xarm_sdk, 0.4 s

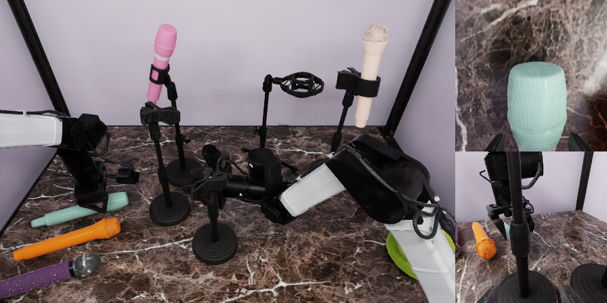R 358 81 113, 21 98 -6, 98 -21 -3, 55. L 358 324 42, 9 -5 -99, -94 -33 -7, 56. Camera -171 -21 648, 77 2 -64, 2 -100 -1
right.set_servo_cartesian([358.3, 81.4, 112.8, -157.2, -86.1, 54.9])
right.set_gripper_position(499)
left.set_servo_cartesian([357.6, 324.2, 41.5, -176.0, -4.4, -70.8])
left.set_gripper_position(502)

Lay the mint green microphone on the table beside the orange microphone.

right.set_servo_cartesian([354.0, 88.1, 124.0, -163.7, -88.0, 63.2])
right.set_gripper_position(503)
left.set_servo_cartesian([333.6, 331.2, 41.0, -182.1, -1.5, -70.0])
left.set_gripper_position(505)
